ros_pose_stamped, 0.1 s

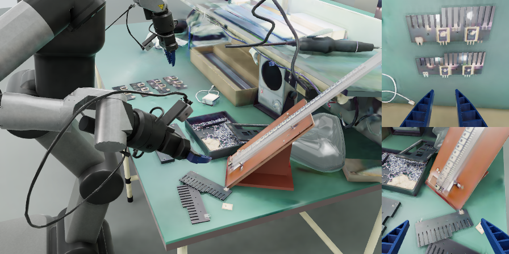R 247 -314 148, 77 24 -59, 30 -95 0, 98. L 415 424 112, 18 2 -98, -11 99 0, 30. Camera -38 -1056 705, 29 80 -52, 94 -35 0
right_pose: {position: {x: 0.2467, y: -0.3135, z: 0.1481}, orientation: {x: -0.881, y: -0.135, z: -0.449, w: 0.066}}
right_gripper: {position: 0.0981}
left_pose: {position: {x: 0.4150, y: 0.4242, z: 0.1116}, orientation: {x: -0.054, y: 0.995, z: 0.006, w: 0.088}}
left_gripper: {position: 0.0298}

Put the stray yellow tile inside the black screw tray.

right_pose: {position: {x: 0.2557, y: -0.3346, z: 0.1322}, orientation: {x: -0.888, y: -0.197, z: -0.407, w: 0.083}}
right_gripper: {position: 0.0602}
left_pose: {position: {x: 0.4153, y: 0.4239, z: 0.1115}, orientation: {x: -0.055, y: 0.995, z: 0.005, w: 0.089}}
left_gripper: {position: 0.0299}
